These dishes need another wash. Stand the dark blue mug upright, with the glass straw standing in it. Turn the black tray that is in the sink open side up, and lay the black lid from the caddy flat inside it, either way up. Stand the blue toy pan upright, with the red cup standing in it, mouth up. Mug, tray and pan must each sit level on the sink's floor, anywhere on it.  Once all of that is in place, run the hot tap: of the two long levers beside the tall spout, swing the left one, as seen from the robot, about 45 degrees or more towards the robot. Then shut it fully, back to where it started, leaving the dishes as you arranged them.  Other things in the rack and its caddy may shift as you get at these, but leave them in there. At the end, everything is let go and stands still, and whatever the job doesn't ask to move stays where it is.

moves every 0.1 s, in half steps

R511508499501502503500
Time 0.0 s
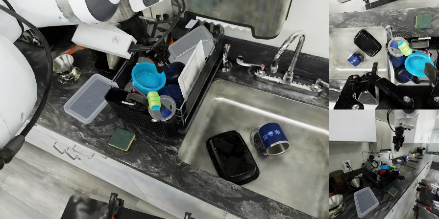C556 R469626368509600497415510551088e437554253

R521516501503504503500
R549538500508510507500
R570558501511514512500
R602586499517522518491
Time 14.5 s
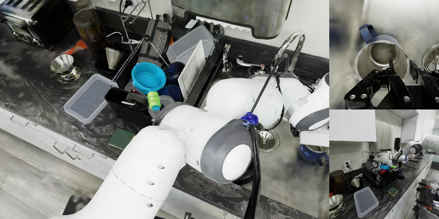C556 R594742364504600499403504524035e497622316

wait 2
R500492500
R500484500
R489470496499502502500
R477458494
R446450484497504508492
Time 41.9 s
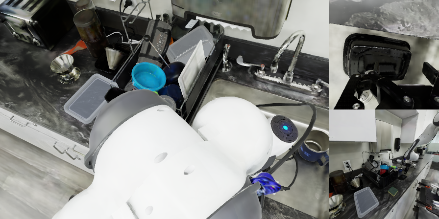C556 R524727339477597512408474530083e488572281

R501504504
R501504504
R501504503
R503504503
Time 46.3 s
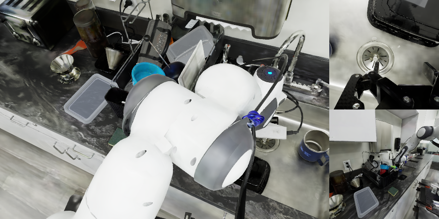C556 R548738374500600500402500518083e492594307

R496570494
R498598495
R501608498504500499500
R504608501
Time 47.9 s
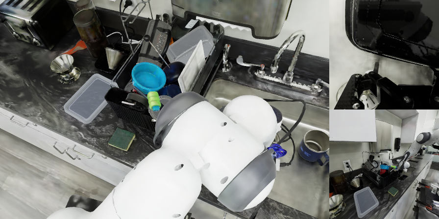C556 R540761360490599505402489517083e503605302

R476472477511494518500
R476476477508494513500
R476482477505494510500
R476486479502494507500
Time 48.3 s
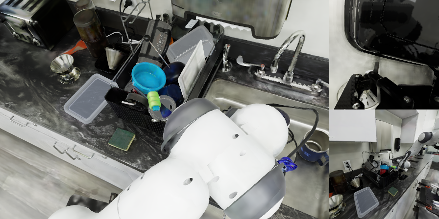C556 R540759360486599508403485517083e505604298

R476486479502494507500
R476486479502494507500
R478488478502494507500
R489486488
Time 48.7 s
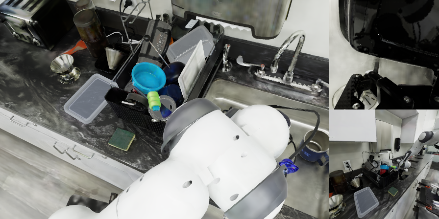C556 R538759358483598508403482516083e505603297

R496490494
R496496494
R496502492
R496506492
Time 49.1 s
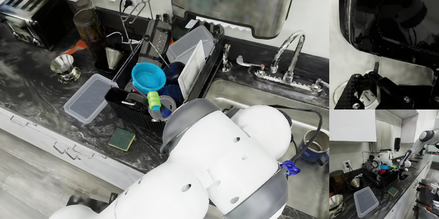C556 R538757358483598510403481515083e505602296

R496506492
R496506492
R492506491
R491504489499498502500
R489498483503500510500
R486494480506500515500
R485486476507506522500
R484480471505508527500
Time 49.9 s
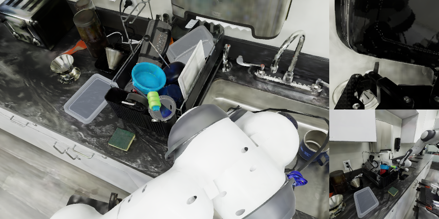C556 R537755358478597513404476516083e507602292

R482476466504514527500
R481476462500516525500
R483484463497514520500
R483490463495512515500
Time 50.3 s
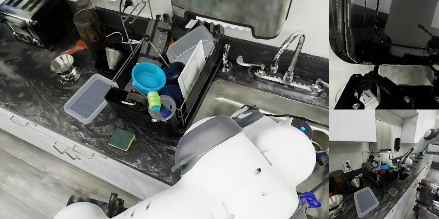C556 R536750357469593519409465523083e509600285

R484500467494508511500
R481506470493504508500
R477512473493502508500
R475514474494502506500
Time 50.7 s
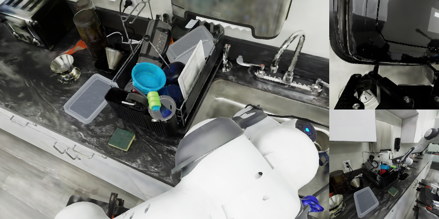C556 R537748356468592520410463524083e509599283

R477514475494502506500
R477514473494504506500
R477514473494504506500
R477514473494504506500
R477510473493504508500
R476506471491506508500
R474496470491508508500
R473488468491508508500
R474480466490510509500
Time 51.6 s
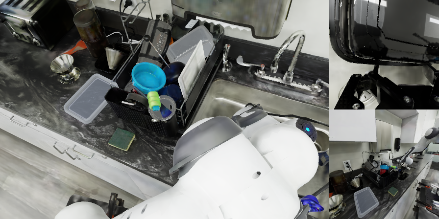C556 R537746356468592521410463525083e509597283

R474476464489510509500
R475476462489510509500
R476476460489512507500
R474476457490512505500
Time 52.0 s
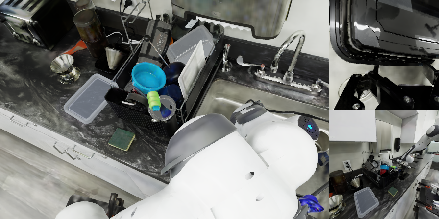C556 R536740354467592521411462525083e506593281

R473476455488512504500
R473480455488510504500
R472486452488510504500
R474496453488510504500
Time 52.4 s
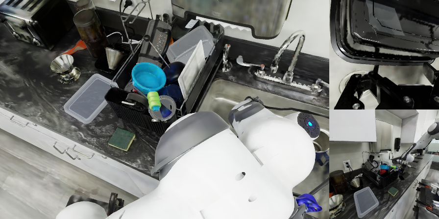C556 R535735354468593521410464525083e504588280

R476504454487510506500
R476512454487512506500
R477518456487512508500
R477520456487512508500
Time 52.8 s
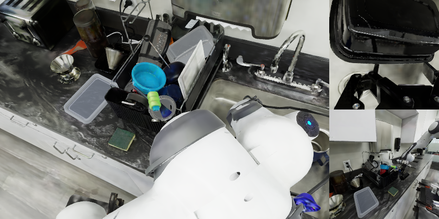C556 R534734353468593520411463526083e503587280

R487520464490510505500
R506510483494510500500
R506512483494510500500
R507512486494510500500
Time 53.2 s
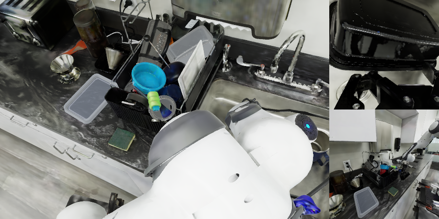C556 R531734350466592518412462527083e502586279

R507514486494510500500
R509514486494510500500
R509514486494510500500
R507508486494510500500
R508504484494510500500
R506492481494510500500
R505482479494510500500
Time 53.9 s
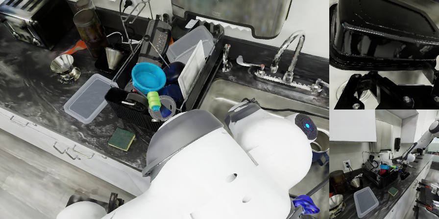C556 R531733349466592518411462527083e502585279

R503476473494510500500
R500470470494510500500
R496470467495510496500
R497470465496510494500
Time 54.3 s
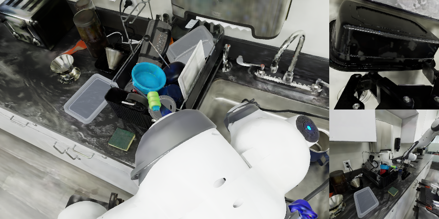C556 R528730344465592516412462528083e499581277

R495474466496508492500
R496478467497508490500
R501482477499508491500
R508486490501506490500
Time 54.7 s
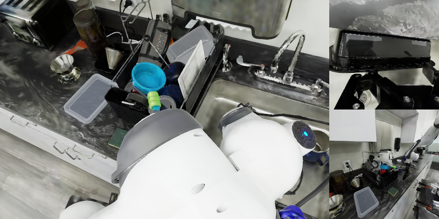C556 R525727338465593514412462530083e495576274

R515490501501506490500
R523494512503506491500
R528482522504504489500
R533472528506504489500
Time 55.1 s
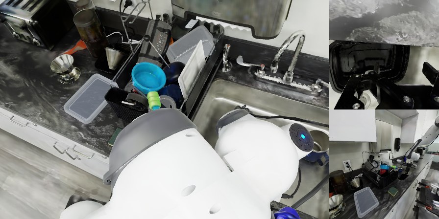C556 R523726335465593513412463531083e493574274

R538448532500512487500
R537428534494520487500
R538434530474550483490
R533448528458570479490
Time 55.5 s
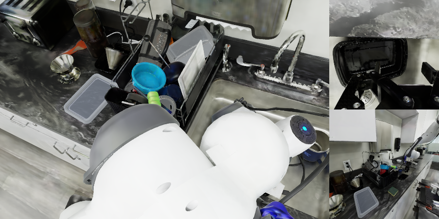C556 R525721336468594513414466538080e489571274

R527466526461562478493
R524478527455566476491
R526484522465554479490
R533488520459566478493
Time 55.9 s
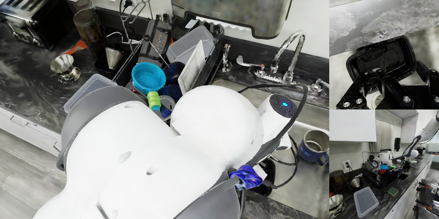C556 R524717336478598498431486571063e481568280

R535490521469554481500
R540488524457568477490
R543488529446584473490
R544488532436598470484
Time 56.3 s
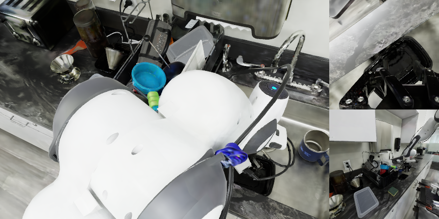C556 R524715334481597482458509590052e479568286

R545494541431606466491
R548502544428608465484
R551510543426606464491
R554518540435590467489
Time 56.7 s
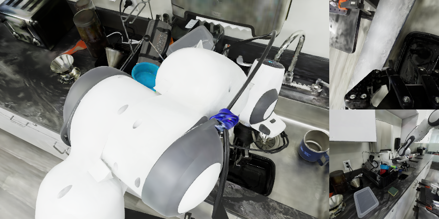C556 R524712335476588459509544589034e479573295

R554524540445574469500
R550526538466548476500
R541524540481530483500
R536518538490516486500
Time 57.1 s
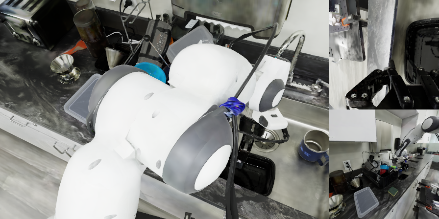C556 R527713335471581450532558575030e483581302

R532512536494510487500
R528510535496506488500
R526512534498506489500
R522512533497504490500
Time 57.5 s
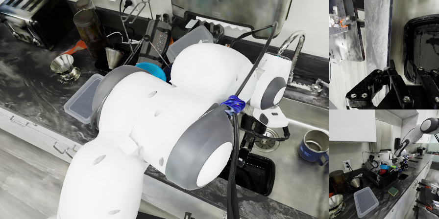C556 R528714337472581449536558573030e483582304

R519508525498502493500
R515504518
R512498508
R508496501
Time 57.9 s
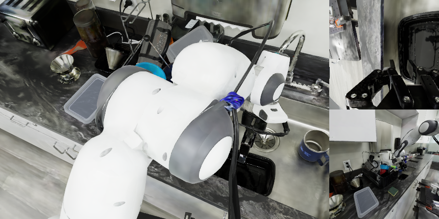C556 R531715340473581448538558572030e484585307

R503494497
R499496496
R497498497
R495498496
R497498497
R497498497
R497498497
R497498497
R497498497
R497498497
R497498497
R497498497
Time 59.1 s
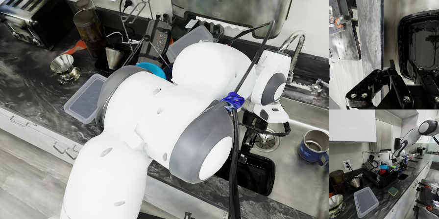C556 R531715340473581448538558572030e484585307

R499496497
hold
hold
hold
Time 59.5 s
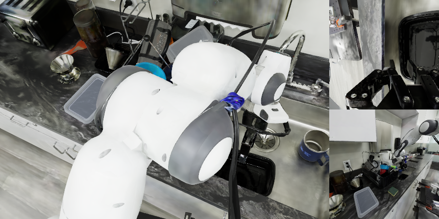C556 R531714340473581449538558572030e484585306

hold
hold
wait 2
R501504503504492499500
R503504503506486502500
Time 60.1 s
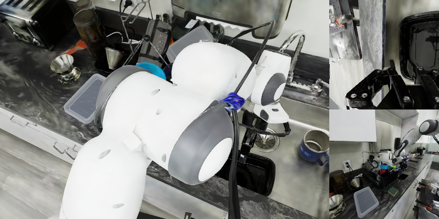C556 R531714340473581448536558573030e484584306

R504506508513472506500
R505506510518458508500
R508508513527440514500
R507508515534424518500
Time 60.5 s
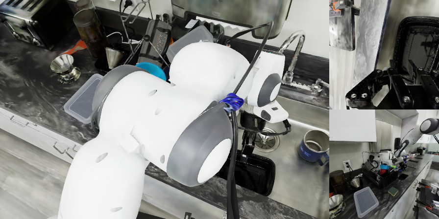C556 R532716342480585451514552584030e483582304

R507506517537414521507
R507504515538406524507
R506504515540404524507
R506504515542402525500
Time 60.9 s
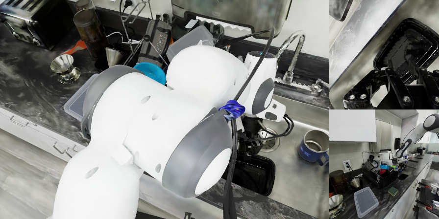C556 R533717345489591460473536589037e482578300

R506506515540400524505
R508506513540400524500
R507510515536396523500
R509516518535394522500
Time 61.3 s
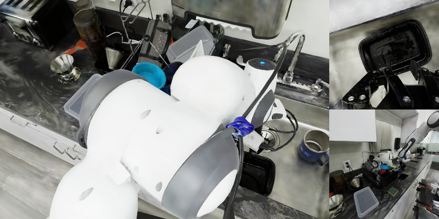C556 R534719348494597477422510562042e484575293

R512524521530390519500
R514532522526386515500
R517542525521380512506
R517552529518376508506
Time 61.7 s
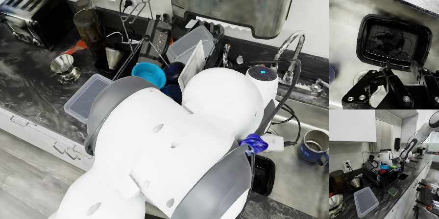C556 R535721349496599485401498515044e486575290

R518560534516374508507
R519566536516374508500
R521566537516376508500
R526564536516380508500
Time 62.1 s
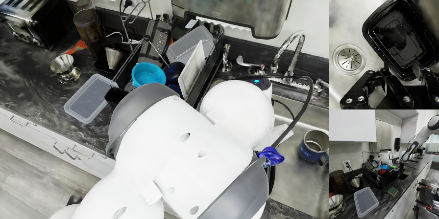C556 R536728352500600491413496450051e492579288

R528558535515396505500
R528552535515410505500
R525542532511434504500
R524536529509452503500
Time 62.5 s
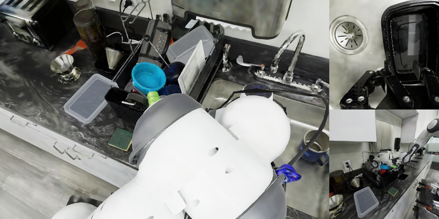C556 R537734355501600497452498412051e498584286

R521526524508474503500
R520520522506488502500
R517516518504496501500
R518516517
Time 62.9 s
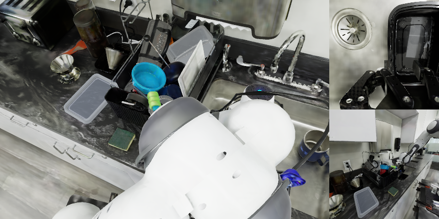C556 R538735356500600498460499408051e500586285

R516516516
R516516514
R515516512
R510514508
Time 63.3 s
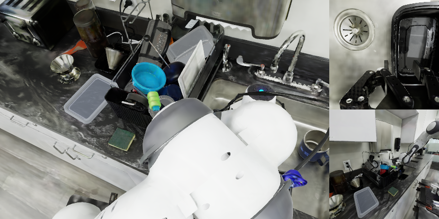C556 R539736357500600499460499408051e501588286

R507508504
R504504499
R501498498
R501496496
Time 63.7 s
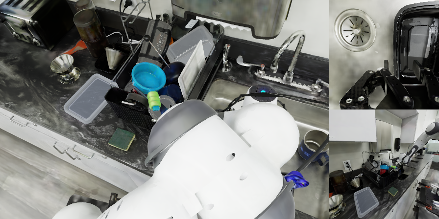C556 R540737358499600500459500409051e502589286

R499496496
R499496496
R499496496
R499496497
R499496497
R499496497
R499496497
R499496497
R499496497
R497496497
R496498499
R494498498
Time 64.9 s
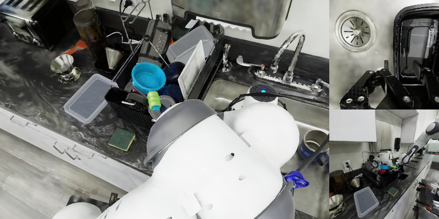C556 R540737358500600500460500409051e502589286

R496500499
hold
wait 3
R499514502
R499528502500498500500
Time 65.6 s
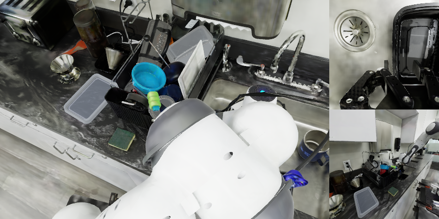C556 R540737357500600499460499408051e502589286

R501558504502496501500
R500584506502494501500
R499594508
R502594513
